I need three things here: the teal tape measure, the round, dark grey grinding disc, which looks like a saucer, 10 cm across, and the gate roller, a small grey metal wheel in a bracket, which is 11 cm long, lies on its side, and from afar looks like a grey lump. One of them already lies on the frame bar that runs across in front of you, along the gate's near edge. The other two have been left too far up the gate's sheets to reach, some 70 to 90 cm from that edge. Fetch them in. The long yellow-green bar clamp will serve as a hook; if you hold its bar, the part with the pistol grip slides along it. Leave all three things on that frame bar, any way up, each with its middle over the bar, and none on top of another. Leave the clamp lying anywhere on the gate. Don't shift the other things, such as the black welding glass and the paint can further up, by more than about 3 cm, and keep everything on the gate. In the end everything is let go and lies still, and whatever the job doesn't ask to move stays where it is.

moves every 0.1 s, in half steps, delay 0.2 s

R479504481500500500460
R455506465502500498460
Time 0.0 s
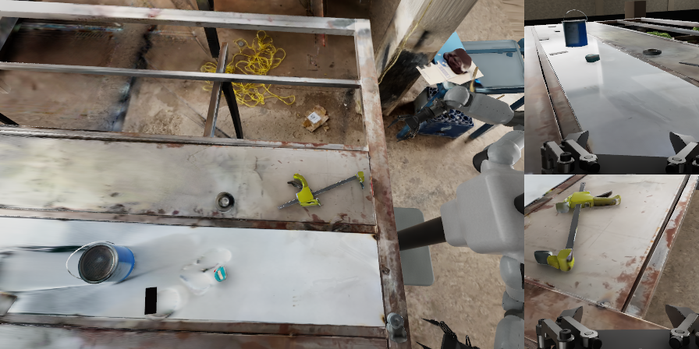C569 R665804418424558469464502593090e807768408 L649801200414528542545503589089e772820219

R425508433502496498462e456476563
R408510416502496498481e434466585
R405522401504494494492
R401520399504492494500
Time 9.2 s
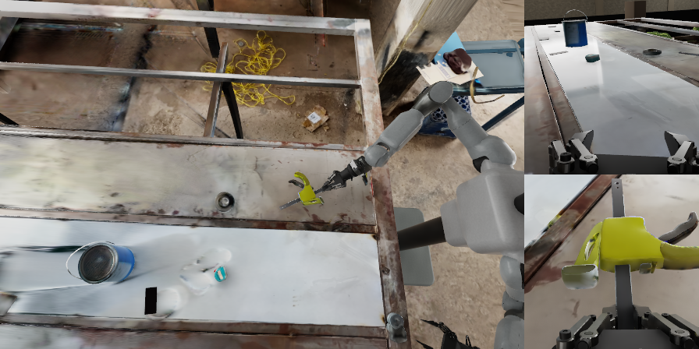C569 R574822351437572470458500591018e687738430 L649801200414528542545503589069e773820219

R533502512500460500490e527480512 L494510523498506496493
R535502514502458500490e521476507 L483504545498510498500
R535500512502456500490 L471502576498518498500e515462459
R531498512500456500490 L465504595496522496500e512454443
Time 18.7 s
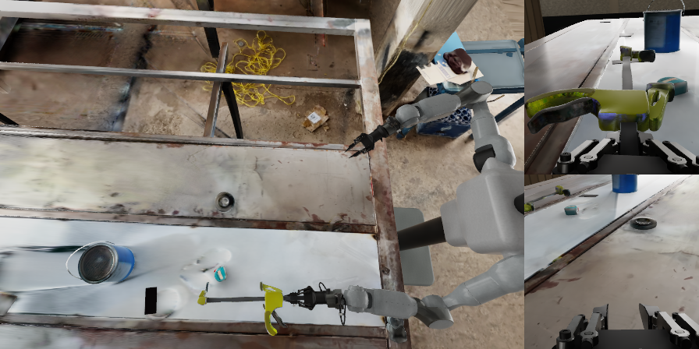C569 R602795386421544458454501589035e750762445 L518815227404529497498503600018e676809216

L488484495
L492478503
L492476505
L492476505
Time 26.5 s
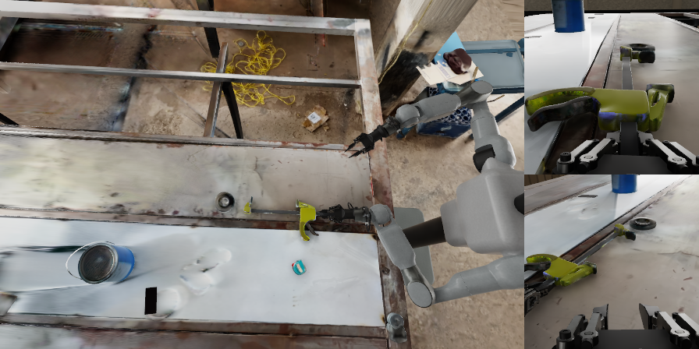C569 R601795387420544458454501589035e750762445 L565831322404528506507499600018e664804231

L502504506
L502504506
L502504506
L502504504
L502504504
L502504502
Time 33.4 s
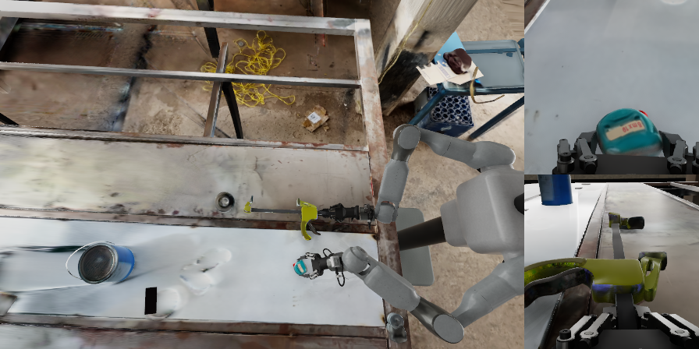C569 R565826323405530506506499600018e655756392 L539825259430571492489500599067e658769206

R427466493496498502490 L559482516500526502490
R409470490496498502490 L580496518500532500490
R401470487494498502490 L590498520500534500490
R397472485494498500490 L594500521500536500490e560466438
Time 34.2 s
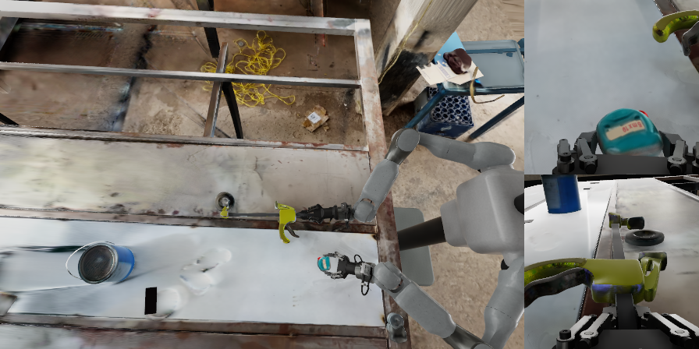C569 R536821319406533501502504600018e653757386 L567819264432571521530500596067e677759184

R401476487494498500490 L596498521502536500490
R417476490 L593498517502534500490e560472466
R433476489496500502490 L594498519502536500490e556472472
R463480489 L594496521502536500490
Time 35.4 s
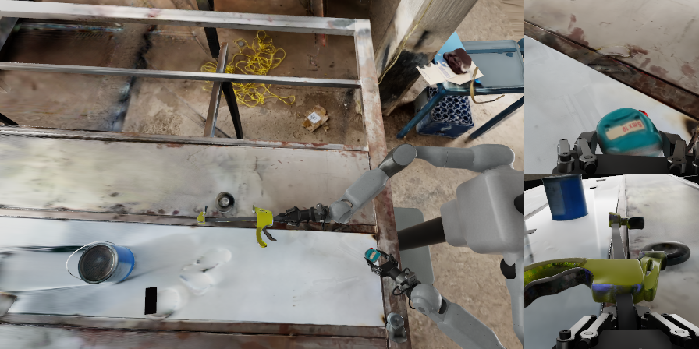C569 R512818315406535497500509600018e651764371 L623819274467571562589501546067e710753168

R498496500 L592496520504534500490
L580504518504528500490
L567514515502526500490
L547536511502518498490
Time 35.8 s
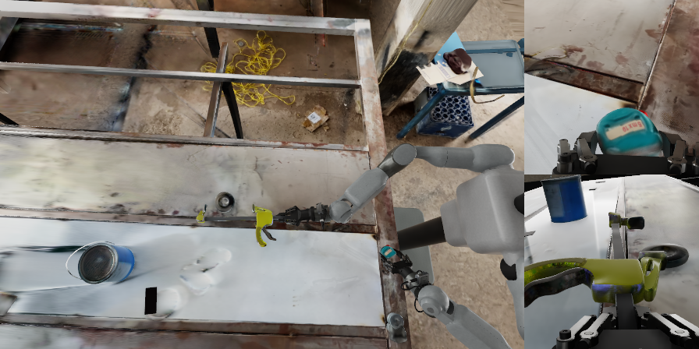C569 R511817315406534497500509600018e651764372 L641819277483571568597501523067e716753167

L529552508502508498490
Re502514502 L516556505
Re502514502 L508550505
L504528504
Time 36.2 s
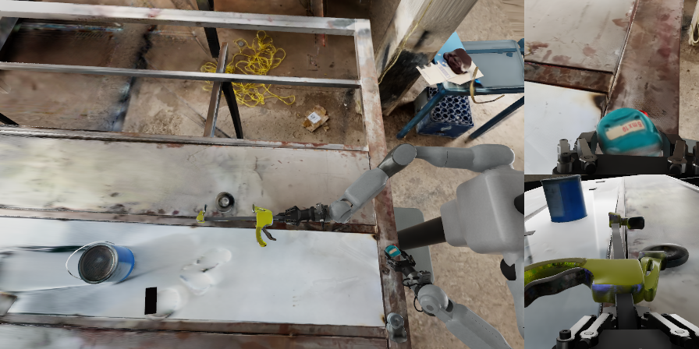C569 R511817315406534497500509600018e651764372 L648827278490571569599502513067e717753166

L506510504
L504498504
L504498504
L504498504
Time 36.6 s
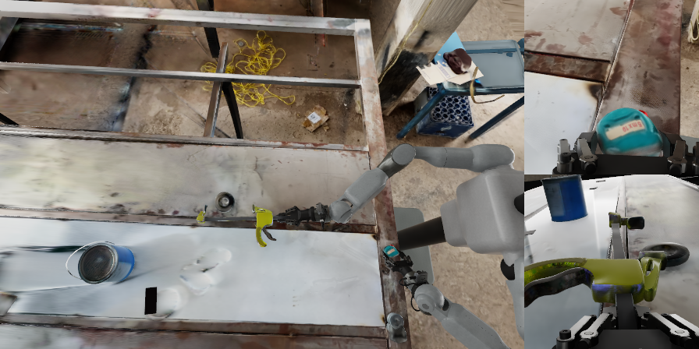C569 R511817315406534497500509600018e651766372 L649832279490571569599501513067e715754167

L504498504
hold
hold
hold
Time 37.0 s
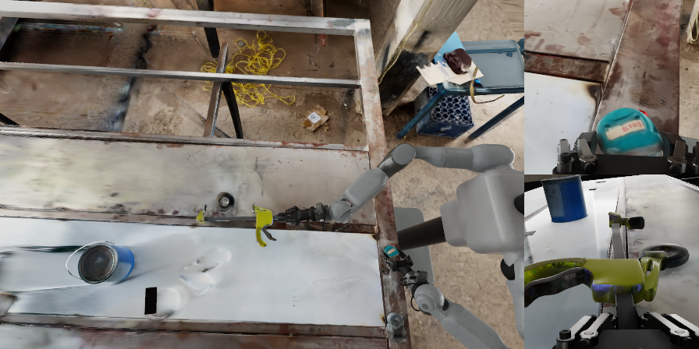C569 R511817315406534497500509600018e651766372 L649832279490571570599501513067e715754167

hold
R505516520 L500502500502500498520
R511532541500500498490 L500506500502500498520
R520546561 L498506498500500500517
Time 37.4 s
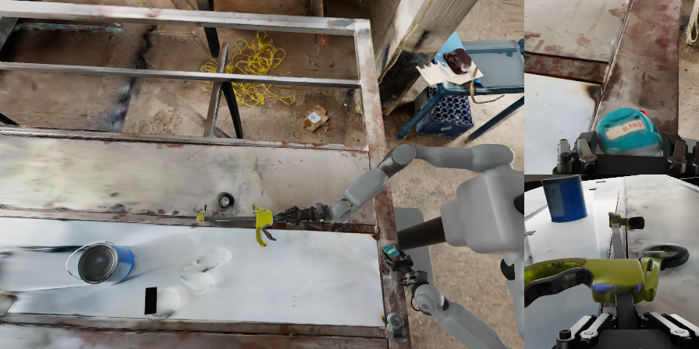C569 R511817315406534497500509600018e651766373 L649832279491571570599500513068e715754167

R525548566500500496490 L502506500498500500505
R544534557 L503486488
R562518548 L506464475
R589506542500492500490 L501444462
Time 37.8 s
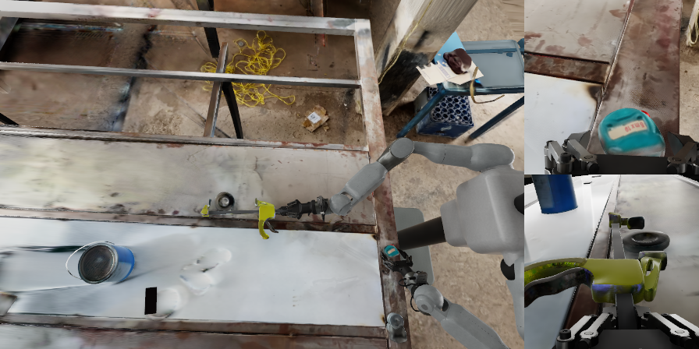C569 R516825326407536497500509600018e654768383 L649832279491570570599500513085e716754167

R607500541500486500490 L501434456
R618496548500486500490 L496428450506500502500
R618494554500488500490e574490615 L494424448512500503500
R618496554500490500490e582494606 L486430449516498503500
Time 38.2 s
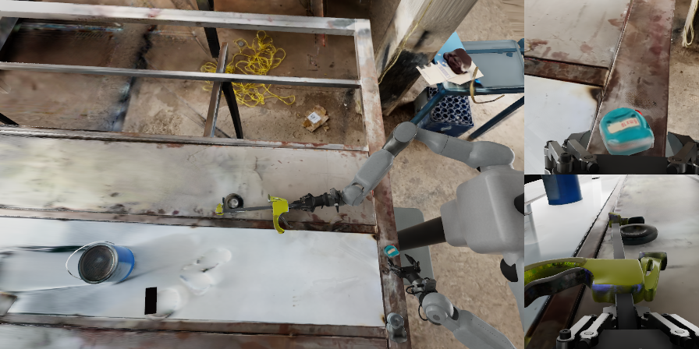C569 R534827333407536491494509599018e662766402 L651820271492570571599499512085e725754166

R620500554498490498490 L485434453520498505500
R622502553498490498490 L485452461516498503500
R624502553500490500490 L488466467512498501500
R622498553500490500490 L493482484506498502500
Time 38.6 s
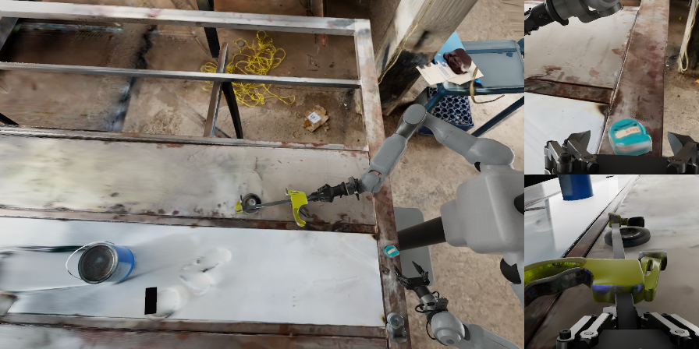C569 R558826342408536483486509599018e677764422 L650806262491560579599500511085e735755166

R622496553500490500490 L495496492
R620496558498492500490
R619496560498494498490
R619498562498494498490
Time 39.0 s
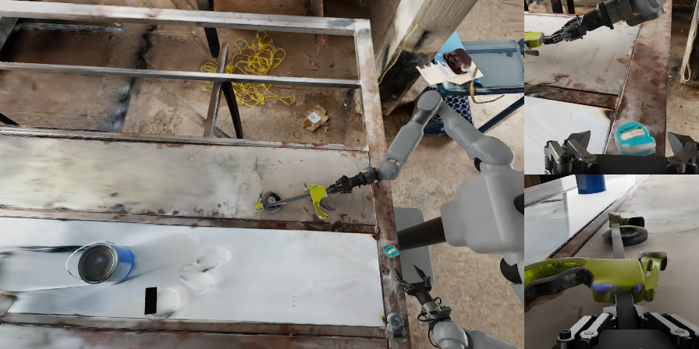C569 R582826351410536476478508597018e698760437 L649803259490557581599500512085e738755166

R621500562500494500490
R623502563500494500490
R623506565498496496490
R619504566498498496490
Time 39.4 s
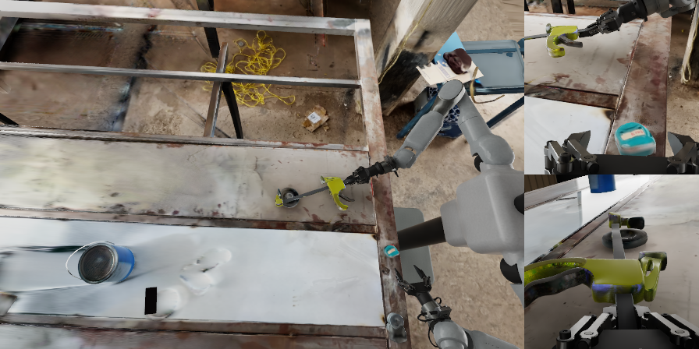C569 R605825362411535470471508595018e725756445 L649803259490557581599500512085e738755166

R615504566498498498490
R592504554
R571504543500502498490
R538504521
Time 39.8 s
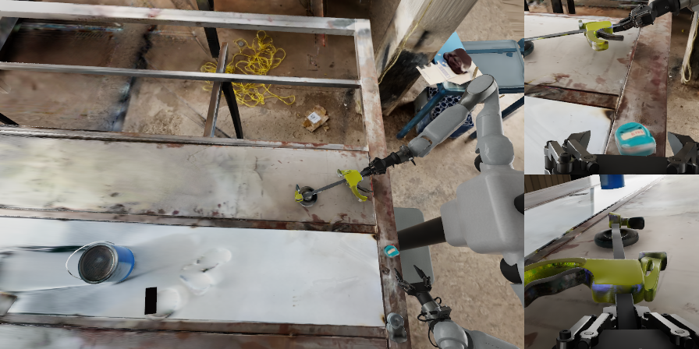C569 R627825372413535466466508594018e754749445 L649803259490557581599500513085e738755166

R518504505
R506502496
R506502494
R506504494
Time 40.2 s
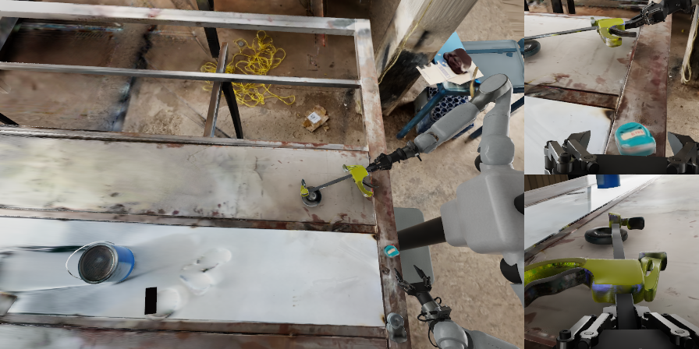C569 R633825377413535467467508594018e764746442 L649803259490557581599500513085e738755166

R506502494
R504502494
R504502496
R502502498
hold
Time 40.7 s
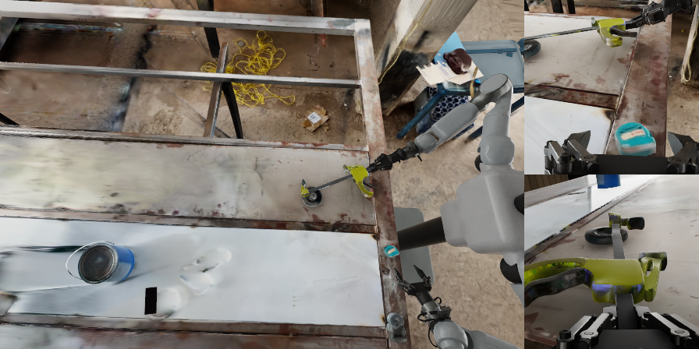C569 R633825377413536466467508594018e764746442 L649803259490557581599500513085e738755166

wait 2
R491486493500498498490
R481468485
R464458467504490502490
R455462453506486504490
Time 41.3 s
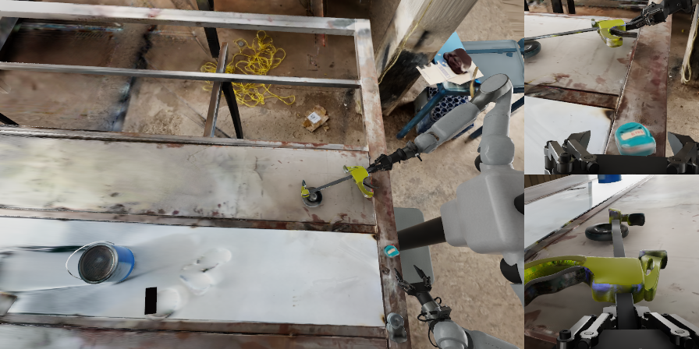C569 R633825376414538466467510594018e763746442 L649803259490557581599500513085e738755166

R452470445506484504490
R454474445506484502490
R467492462504490504490
R480504475500494506490
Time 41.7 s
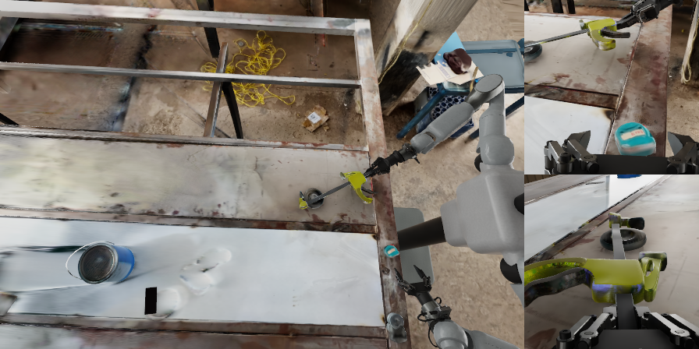C569 R627822367418541460458507591018e757749444 L649803259490557581599500513085e738755166

R508520497
R529522510
R554508528
R573502543
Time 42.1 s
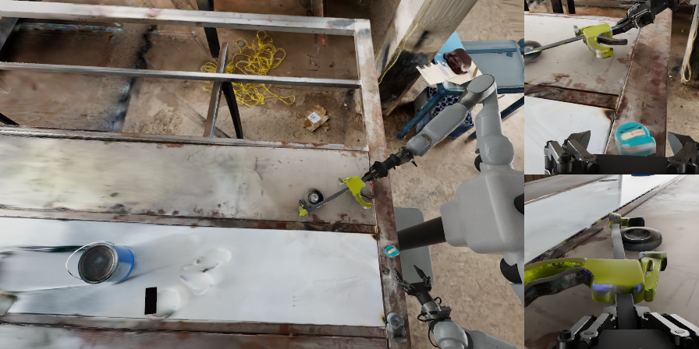C569 R626824363420540456454505589018e753750445 L649803259490557581599500513085e738755166

R586500554
R591500562
R595498561
R595498561
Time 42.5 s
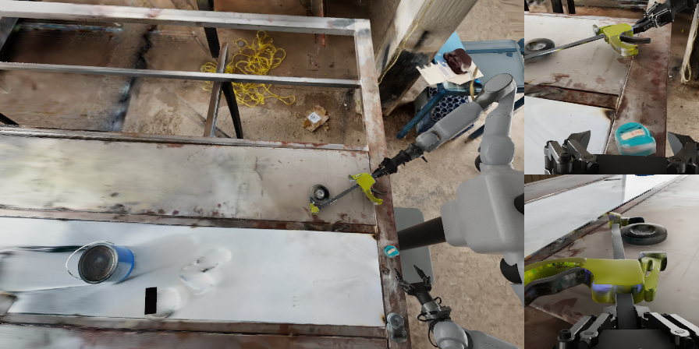C569 R641825369420540455453505588018e769743439 L649803259490557581599500513085e738755166

R593498562e599448425
R593500562e587452422
R576498557502506502490
R560500550502506500490
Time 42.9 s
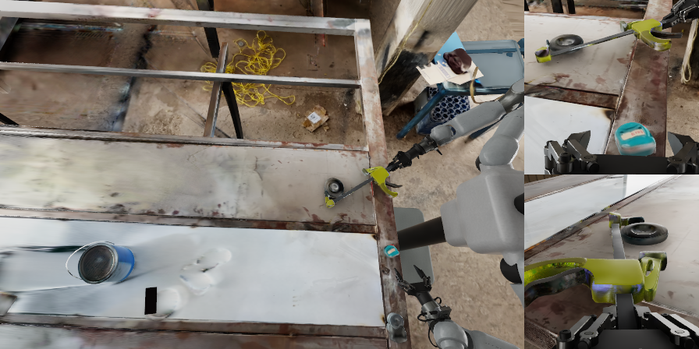C569 R661825377421540454452506588018e787733427 L649803259490557581599500513085e738755166

R532500528
R509498515
R499498508
R498500506
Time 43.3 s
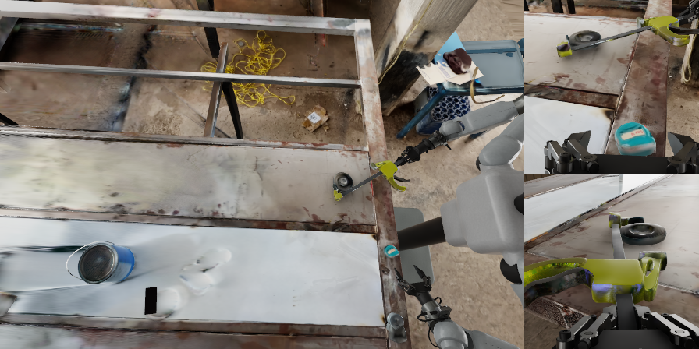C569 R671825384420540456454505589018e795727419 L649803259490557581599500513085e738755166

R498500506
R498500506
R498498506
R498498504
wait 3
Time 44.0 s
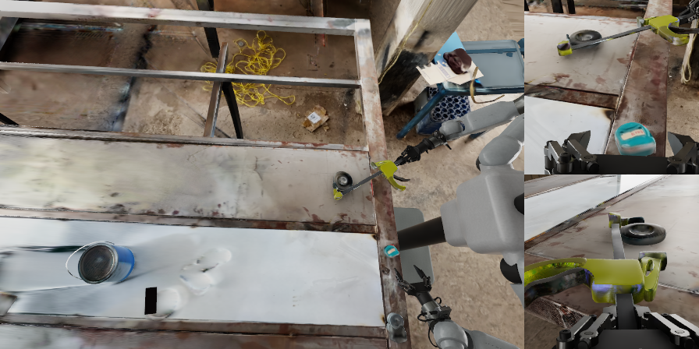C569 R671824384419540456455505589018e796726418 L649803259490557581599500513085e738755166

hold
R523500506500504502490
R547500513500506502490
R574502521500508498490
R586502526500508498490e558478414
R590504530502510498490e565490403
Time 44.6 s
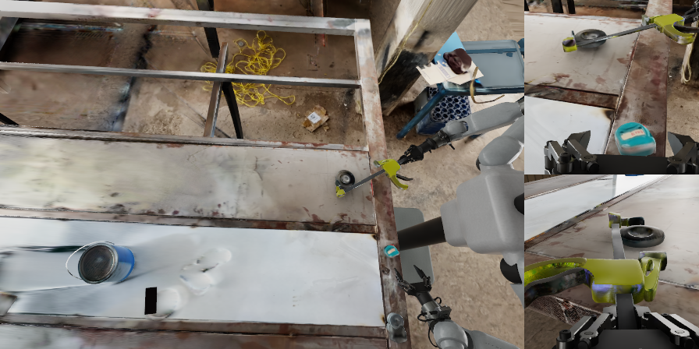C569 R676824386418539459457505590018e799724413 L649803259490557581599500513085e738755166

R585500536502512502490
R585498540500510500490
R589502536500506498490e544506415
R591504538e550522408
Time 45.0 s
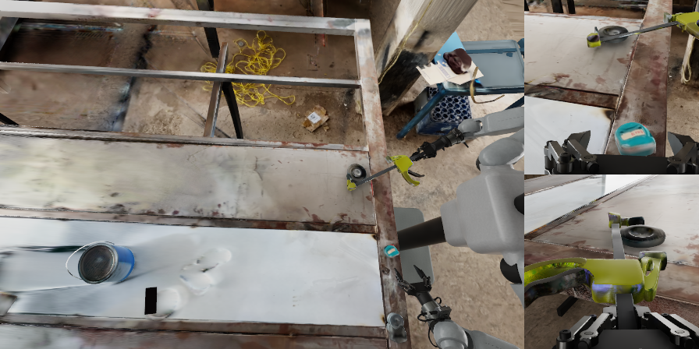C569 R694824391416539463461504592018e808720398 L649803259490557581599500513085e738755166

R585498542500508502490
R583500544500508502490
R587504538500506500490e528526436
R576506531e531536434
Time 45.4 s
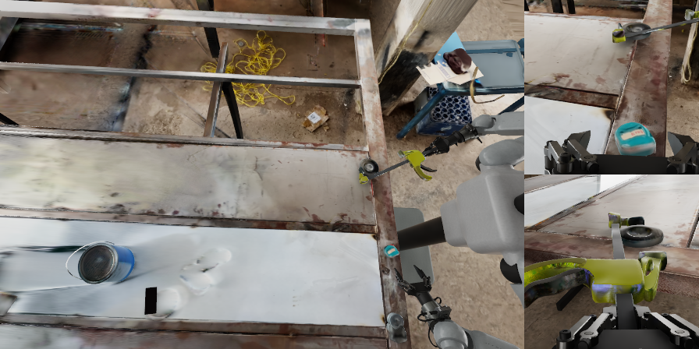C569 R711824398415539465463505593018e814721384 L649803259490557581599500513085e738755166

R554498532502506502490
R527498520
R508500505e507510485
Re505510488
